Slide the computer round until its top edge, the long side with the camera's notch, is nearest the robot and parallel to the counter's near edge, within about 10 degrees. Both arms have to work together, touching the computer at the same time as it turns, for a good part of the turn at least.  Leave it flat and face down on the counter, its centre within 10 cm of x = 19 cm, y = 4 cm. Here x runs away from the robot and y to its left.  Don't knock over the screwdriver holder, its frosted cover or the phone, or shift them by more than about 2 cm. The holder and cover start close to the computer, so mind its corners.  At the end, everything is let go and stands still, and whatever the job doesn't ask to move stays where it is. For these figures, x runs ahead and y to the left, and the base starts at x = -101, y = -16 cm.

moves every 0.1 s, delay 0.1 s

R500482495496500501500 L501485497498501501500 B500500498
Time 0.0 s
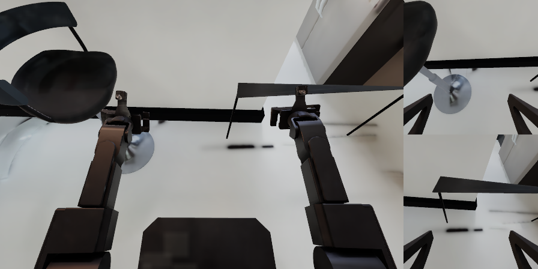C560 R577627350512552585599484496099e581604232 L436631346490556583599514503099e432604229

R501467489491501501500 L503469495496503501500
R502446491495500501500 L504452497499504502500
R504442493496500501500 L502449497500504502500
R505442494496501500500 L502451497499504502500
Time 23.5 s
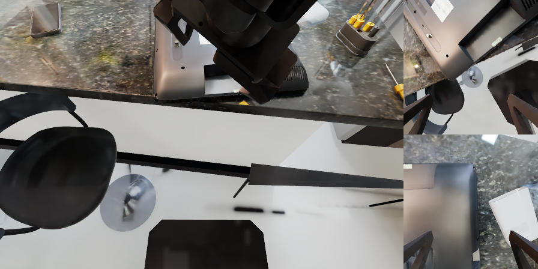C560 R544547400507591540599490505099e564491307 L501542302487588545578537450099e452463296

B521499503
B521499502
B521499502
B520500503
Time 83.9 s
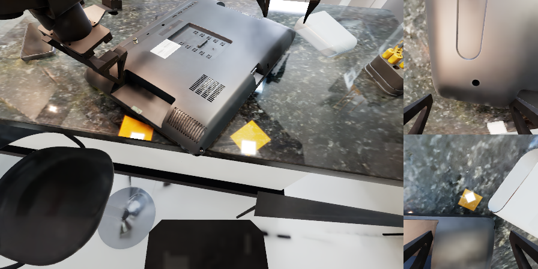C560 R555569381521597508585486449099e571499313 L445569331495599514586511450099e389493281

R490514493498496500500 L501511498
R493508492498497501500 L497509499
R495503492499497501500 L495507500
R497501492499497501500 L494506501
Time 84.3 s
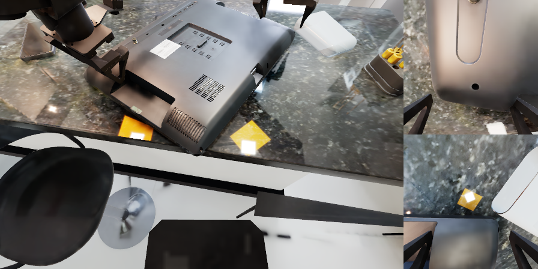C560 R554572381522597508585484451099e571501314 L445569331495599514586511450100e389493282

R501502493 L491506503498497501500
R503503494 L489505505499495501500
R505503493498500501500 L486504508500494501500
R508503493 L483502510501493501500
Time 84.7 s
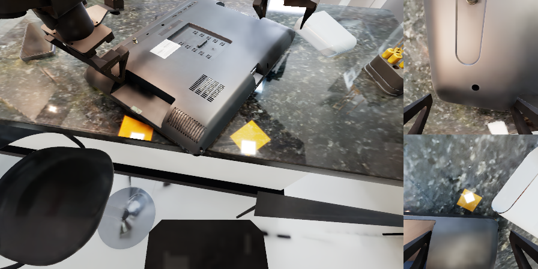C560 R554572380522597509586485452100e572501314 L445569331495599514585511448100e389493282

R510501494498502501500 L481499514502492501500
R513499495499503501500 L478497518504490501500
R515498496499503500500 L476495520504489501500
R516497497499503500500 L475493521505489501500
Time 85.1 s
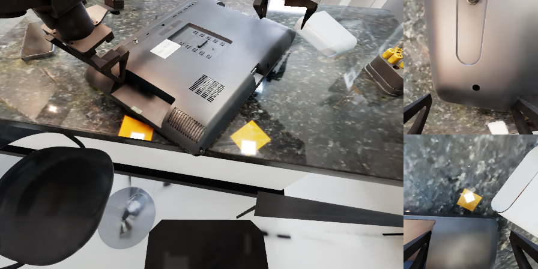C560 R555572380522597509586485452100e572501313 L445569332496599514585511448102e389493282

R516498497499503500500 L474493521505489501500
R516498497 L475493520505490501500
R500500500500500500500 L500500500500500500500
R500500500 L500500500 B500500500
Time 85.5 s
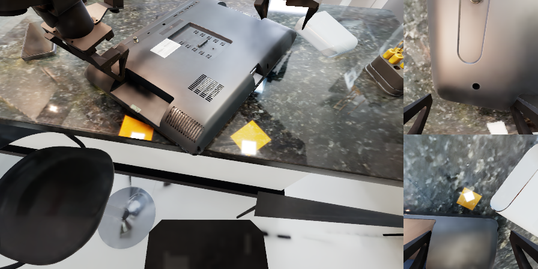C560 R555572379522597507586485451100e573501313 L445569333495599514585511449101e390493282

hold
L498500501
L498500501
R501500500499498501500 L498501501499498500500
R501501501499497502500 L497501502497498500500
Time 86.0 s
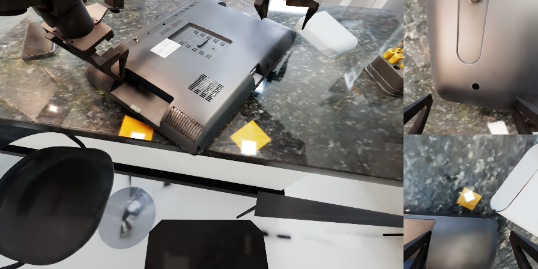C560 R555572379522597507586485451100e573501313 L445569333495599514585511448100e390493282

R508501500499499501500 L492500507498496500500
R514502499499502500500 L486498512501493500500
R517500499499503500500 L483495516504492501500
R521498500500504500500 L480492519505491501500
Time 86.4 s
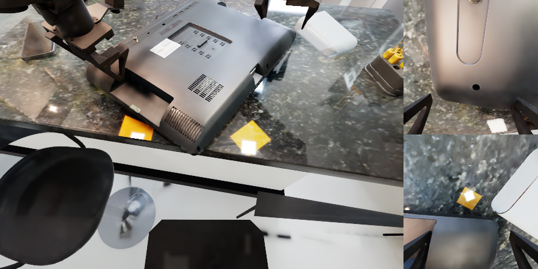C560 R555572380520598507587485454100e573501313 L445569333495599511585510448101e390493283

R523497501501505499500 L479490521505490501500
R525496501501505499500 L477489523506490501500
R524496501501504499500 L477489522506491500500
R524497501501504499500 L479490520505492500500
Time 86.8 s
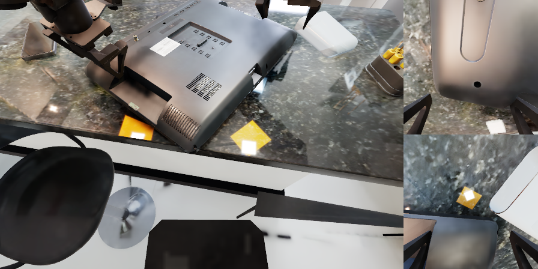C560 R556572379520598507587485453100e573501313 L444569334495599512586511450102e390493283

R523497500500504499500 L479491518505492501500
R523497499500504499500 L478492519505492501500
R524497499500504499500 L478492520505493501500
R523498498500504499500 L477491520505493501500
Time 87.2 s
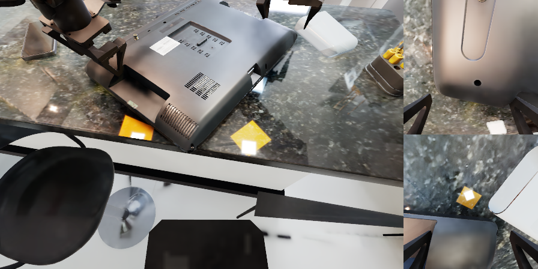C560 R556572379520598506587485453101e574500313 L443568336495599513586511449102e390493282

R523498497500504499500 L476492520505493501500
R523498496500504499500 L476492521505493501500
R521498496500503499500 L474492521505492501500
R520499496 L474492520505492501500
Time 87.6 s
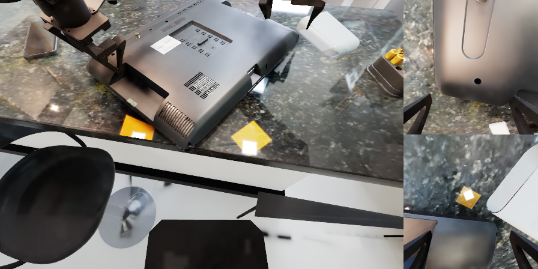C560 R557571379520598506587485452101e575500313 L443567337496599514584511447102e390493282

R520499496499503500500 L474493520505493501500
R520500495499503500500 L473493521505492501500
R520500495499503499500 L472493521505492501500
R520500494499504500500 L472493522505492501500
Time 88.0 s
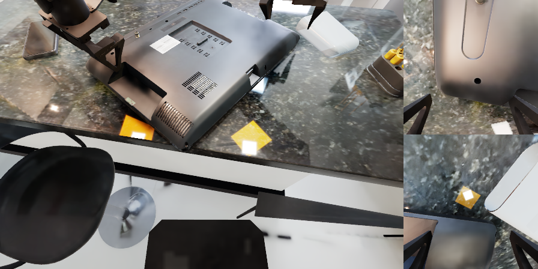C560 R558571378520598506587485453101e576500312 L443567338496599514583511445102e390493282

R519501494499503500500 L471493521505491501500
R519501494499503500500 L471494521505491501500
R518502494498503500500 L471494521504492501500
R519502494498503500500 L471494521505492501500
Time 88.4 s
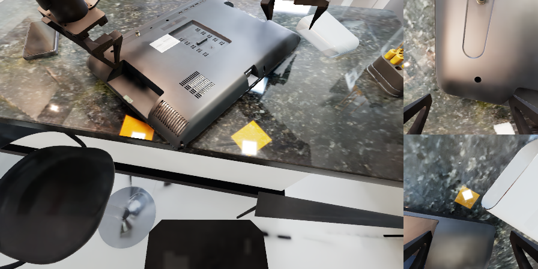C560 R558571377521598506587485453101e577499312 L442567340497599515582511443102e390493282

R519503493498503499500 L470494521505491501500
R519503493498503499500 L471494520504491501500
R518503493498503500500 L470495520504491501500
R519503492498503500500 L470495521504491501500
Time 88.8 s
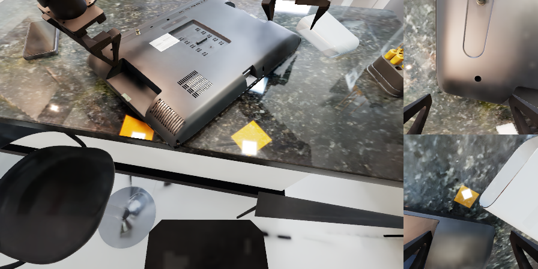C560 R559570376521598505587484453101e578499312 L441566342498599516580511441102e390493282

R519504492498503500500 L470495520504492502500
R518505492498503500500 L470495520504492502500
R518505492498503500500 L470495521505491502500
R518505491497503500500 L470495521505491502500
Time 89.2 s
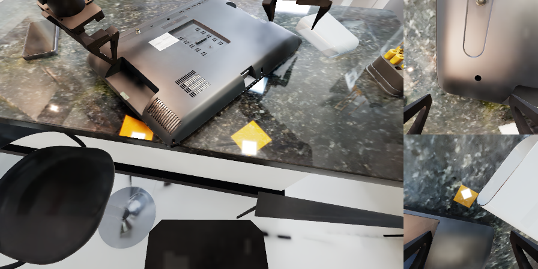C560 R559570375521598505587484453101e579498311 L440566344498599516578511439102e390493282

R518505490497503500500 L469496522505491501500
R518506490497503500500 L481500510500495499500
R516506490497502500500 L501504499498502499500
R515506490497502500500 L505504499498503499500
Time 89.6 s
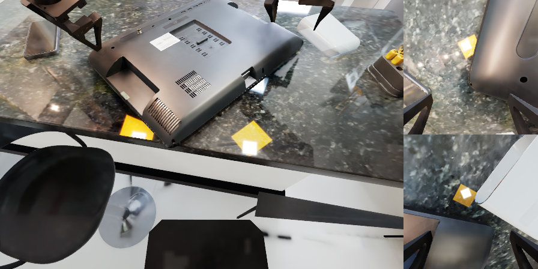C560 R560570375521598505587484453101e580498311 L430563351495597523583517448099e388493280

R514506490497502500500 L504504500498503500500
R514507489497502500500 L504504500499503500500
R514507489497502500500 L505504500499503499500e500506503
R514507489496502501500 L504504500498503499500
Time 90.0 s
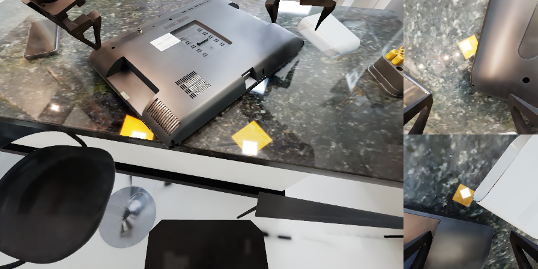C560 R560569374521598505587484453101e581497311 L430563352495597523582517445099e388493280

R513506489496502501500 L503504502499503499500
R513506489497502500500 L502506501
R512506489497501500500 L503506500499503500500
R511507488496501501500 L504506500499504500500
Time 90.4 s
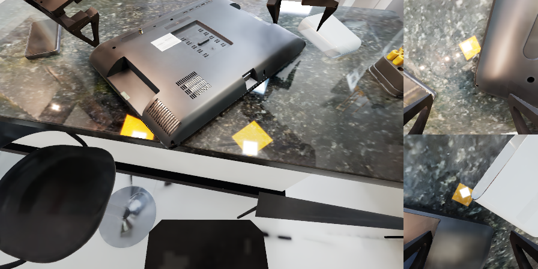C560 R561568369521598504585484450101e580496306 L428561353496597523580517442099e386492280

R511507488496501501500 L505506501498503500500
R512507489496502500500 L505506501498503500500
R511507488496502500500 L506506501499503499500
R511507488496501500500 L505507501499503499500
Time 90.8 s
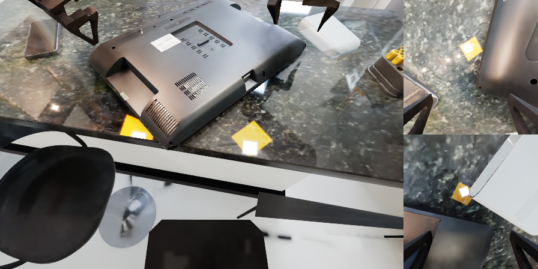C560 R561568368521598503586484451101e581496305 L428561354497597523578517440099e387492281

R507509489497500501500 L512513492496505500500
R504510491497499501500 L518517485494507500500
R501510491496499501500 L522519482494508499500
R500511492496499501500 L522518481494507499500
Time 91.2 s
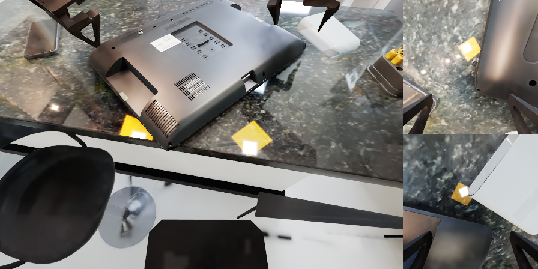C560 R561569371521598504587483453101e583496310 L430564355497598522577516439099e389494282

R500511492496500501500 L517515485495506499500
R498510493496500501500 L517512486496505499500
R497510495497499501500 L516510485496503499500
R495510496497499501500 L516510483496503499500
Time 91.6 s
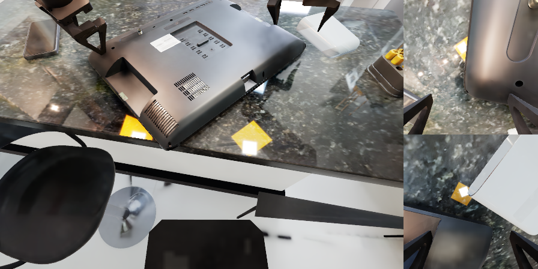C560 R561569371521598504587483454101e583496310 L433566352498598520575514435099e389494282

R494509497497499501500 L516510483496503499500
R494509498 L518511482496504498500
R493508499 L520511481495505498500
R494508500 L520511480495506498500
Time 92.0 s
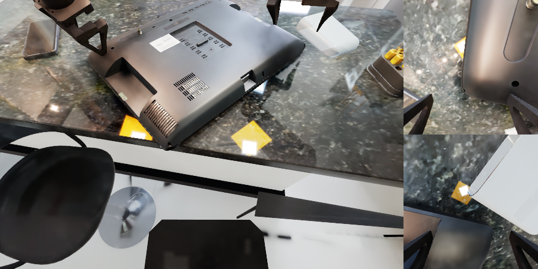C560 R560569371520598503587484454100e582497310 L433566351497598520577515438098e389494282

R494507499 L518511482496506499500
R493507498 L517511484496506499500
R493506498 L516511485496506499500
R493506498 L515511485496505499500
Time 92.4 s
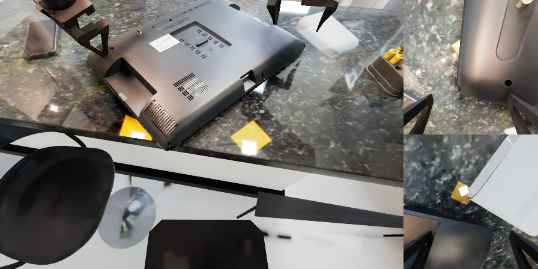C560 R561569372520598502587483453100e581497310 L434566350498598519577514437098e389494282

R493506498 L515511485496505499500
R493506498 L515511485496505499500
R495504498 L515511485496506499500
R496501499 L516511486496506499500
R497499500 L515511486496506499500
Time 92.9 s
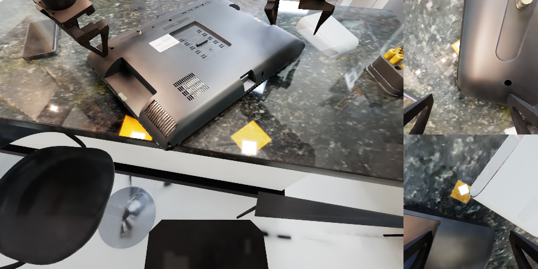C560 R560571371520598501587483454100e581498311 L434566350498598519577514437098e389494282

R497499500 L515512486496505499500
R498499500 L515511486496505499500
L515511486496505499500
L515511486496505499500
L500500500500500500500 B500500500
hold
L502501498
L503503497
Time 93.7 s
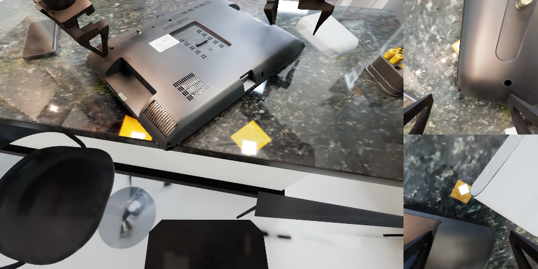C560 R560571371520598501587483454100e581498311 L434566350498598519577514437098e389494282

L504503497
L504503497
L504501497
L503500497
L507497491497504499500
L512495485494506498500
L518496481496504498500
L521499478499503499500
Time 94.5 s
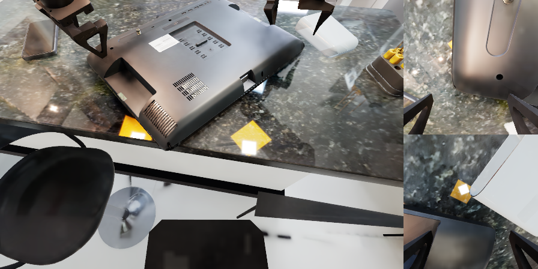C560 R559571371520598501587483454100e581498311 L436565347499599515575510435098e389494282

L520500480499504499500
L515504484499503499500
L512508487
L510508489
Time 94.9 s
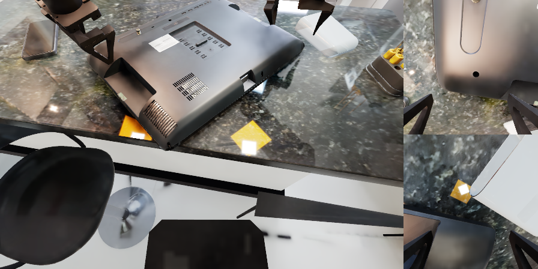C560 R559571371520598501587483454100e581498311 L441565342499599515574510434098e389493281

L506511491498503500500
L504513494
L504512494
L502513495
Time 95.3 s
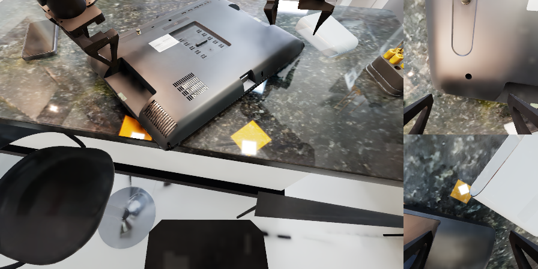C560 R559571371520598501587483454100e581498311 L442566341500599515574510433098e389494282

L500512497
L499514498
L499511498
L498511499
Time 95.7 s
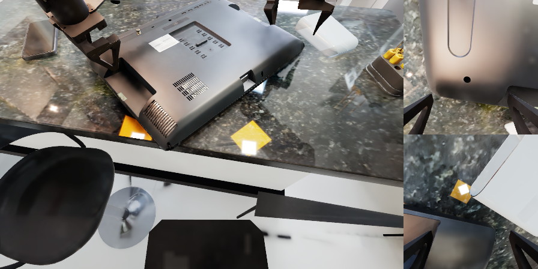C560 R559571371520598501587483454100e581498311 L442569341500599515574510433098e389495282

L499511500
L499511499
L500508498
L501506498
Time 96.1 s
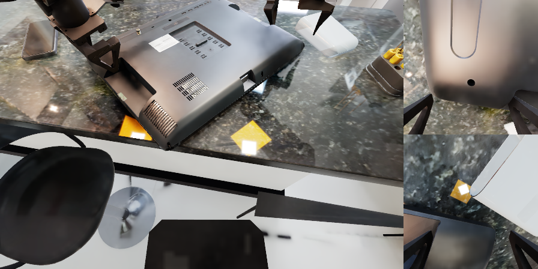C560 R559571371520598501587483454100e581498311 L441570342500599515574510433098e389495282

L501506498
L501506498
L501506497
L502505498
L502503499
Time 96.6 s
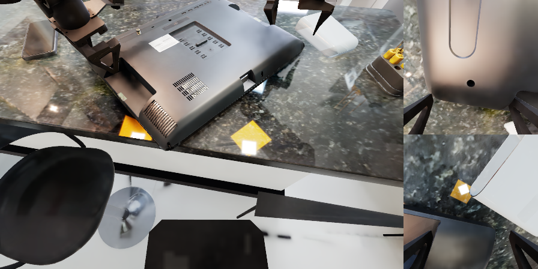C560 R559571371520598501587483454100e581498311 L441571342500599514574509433098e389496283

L502502499
hold
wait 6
R502501498 L496501504501499500500
R504501496502500500500 L492500508502498500500
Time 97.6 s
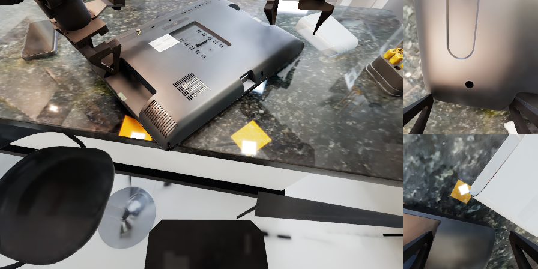C560 R559571371520598501587483454100e581498311 L441571342500599514573509433098e389496283

R504502495 L489500509502497500500
R506503495499501501500 L486498509502495501500
R508502496 L485496509502495501500
R509502496498502500500 L483495511502494501500
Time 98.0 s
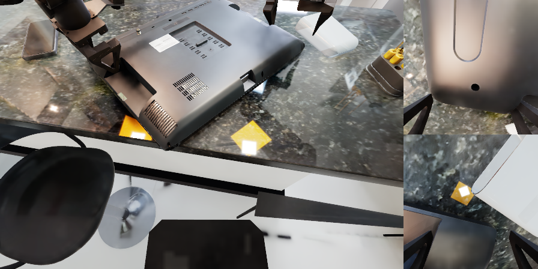C560 R559571371521598504588483455100e582498310 L440572343500599515573510433099e389496283

R510501496498503500500 L479491516504492501500
R512500496498504500500 L474488520505491501500
R513501496498504500500 L472487522506490501500
R514500497499503500500 L469485523506488501500
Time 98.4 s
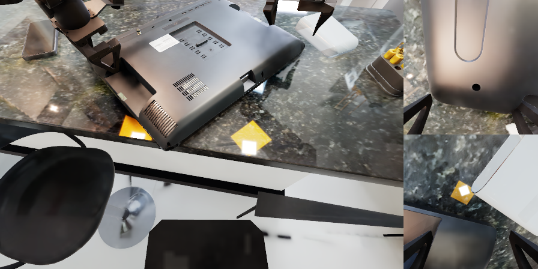C560 R559571371521598503588483455100e582498310 L440572343500599515573510432101e389496283

R514501497499504500500 L468485524506488502500
R514501496499504500500 L468485525507489501500
R514501495498504500500 L468484526507489501500
R514501495498504501500 L466484526506489502500
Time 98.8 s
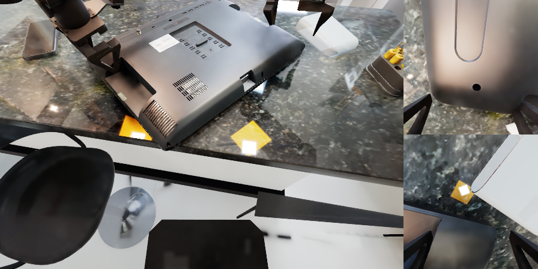C560 R559571370520598503588483455100e582498310 L440571344501599515573510432102e389496283

R514501494498504501500 L466484527506489502500
R514501493498504501500 L466484528507489502500
R513501493497504501500 L465484528507489501500
R512502493497504501500 L464484528507489502500 B500500493
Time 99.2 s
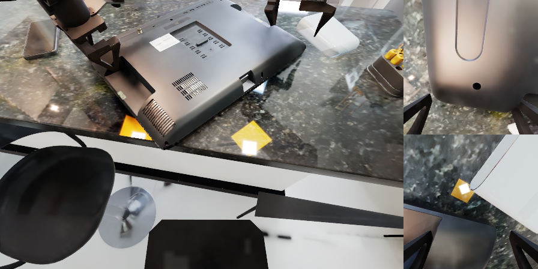C560 R559571369519598501587484454100e583498310 L440571345501599515571510431102e390496283

R511502493497503501500 L463484528507489502500 B500500493
R500500500500500500500 L500500500500500500500 B500500500
R500500500 L500500500 B500500500
R502500504 L499498501
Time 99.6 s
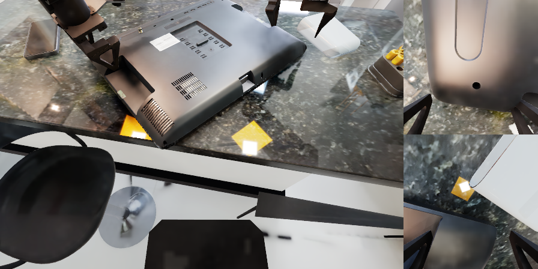C560 R559570365518598500586484452100e582496305 L440570344502599515569510428100e388495284

R502500504 L497497502
R503500503 L497497503
R503500503 L497498503
R503500503 L497498503
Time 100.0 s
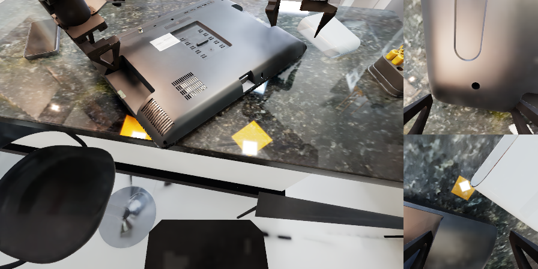C560 R559570365517598499587484453100e582496305 L440570344502599515569510428100e388495284

R504500502 L495498504501497501500
R505500500501503498500 L494498505500496501500
R506501499500503498500 L492497507501496501500
R507502498 L489496510502495501500
R508503498 L487495511503494501500
R509503498499502499500 L484494513503494501500
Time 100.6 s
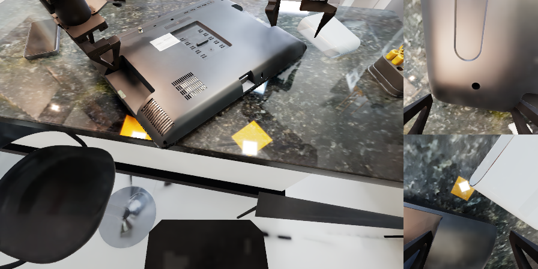C560 R559570365518598499586484451100e581496305 L440570344501599515569510428100e388495284

R512502498 L481490517505493501500
R513501498500503499500 L477486522506491501500
R514500498500503499500 L475484524507490501500
R515500498500503499500 L473482525507489501500
R516500498500504499500 L472482526507489501500
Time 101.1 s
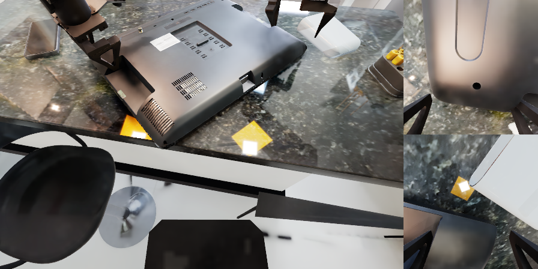C560 R559570364518598499586483451100e581496305 L440570344501599514569510428101e388495284

R516500497499504500500 L471482527507489501500
R515500496499504500500 L472482526507491502500
R515500496499504500500 L473483525507491502500
R514500495499503500500 L472483525507491501500 B500500495
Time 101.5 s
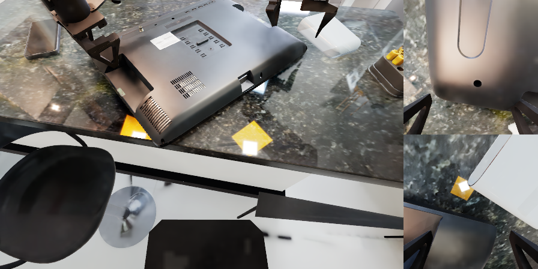C560 R560570364518598498585483450100e582496305 L439569346501599515569510429102e389495284

R513500495498503501500 L471483526507492501500 B500500494
R513501493498503501500 L470483526507491502500
R513501493498504501500 L470483526507491502500
R513501492498504501500 L471483526507492502500
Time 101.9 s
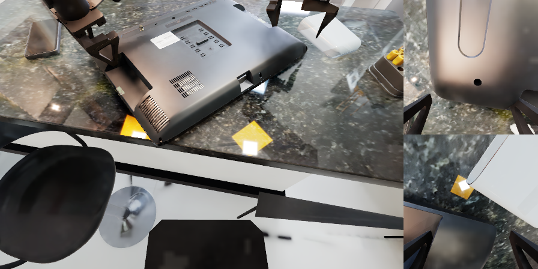C560 R560570364518598498585484450100e582496305 L439569347502599515568510427102e389495284

R513501492497504501500 L470483527507491502500
R512502492497503502500 L470483527507491502500
R513502492497503501500 L471484526507491502500
R513502491497503501500 L471484526507492502500
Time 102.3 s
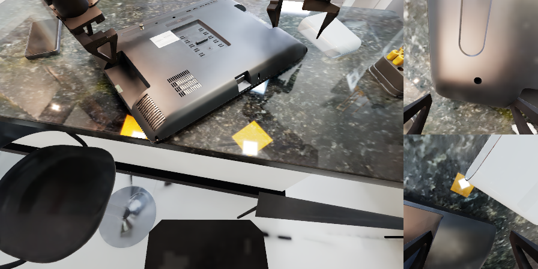C560 R560569363516599496585484449100e582496305 L438569349502599516567510426102e389494285

R513503491497503501500 L471484525507492502500
R513503491497504501500 L471485526507491502500
R513503491497504501500 L471485526507492502500
R511504490497503501500 L470485526507492502500
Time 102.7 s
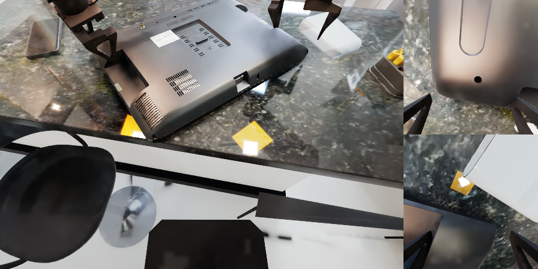C560 R560569362515599494584484448100e583496305 L438568350503599516565510424102e390494285

R511504490497503501500 L470485526507491502500
R512504490497503501500 L471485525506491502500
R500500500500500500500 L500500500500500500500 B500500500
L500500500
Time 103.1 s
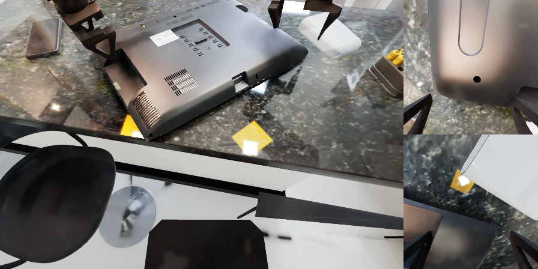C560 R560569361514599493584484448100e583495305 L438568351503599516563511423101e390494286

L500500496
L500498498
L500499498
L499499498
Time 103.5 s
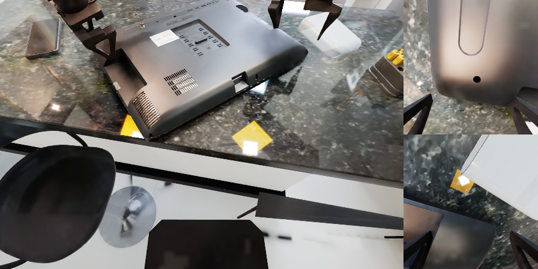C560 R559569361514599493584484448100e583495305 L438568351502599516564511424100e390494286

L499499498
R499500502 L502499495
R498500504 L504499491
R496505504499500501500 L505505493500502500500
R495509504 L506509497499503500500
